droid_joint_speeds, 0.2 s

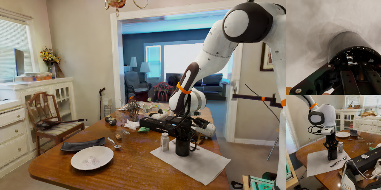R joints -3 14 -31 -139 11 151 59, 402 -284 68, -1 -1 -100, 98 -20 -1, 15. Camera 210 561 519, 46 -87 -19, -88 -47 -1

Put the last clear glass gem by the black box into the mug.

[0.01, 0.00, -0.01, 0.00, 0.00, 0.00, 0.00, 1.00]
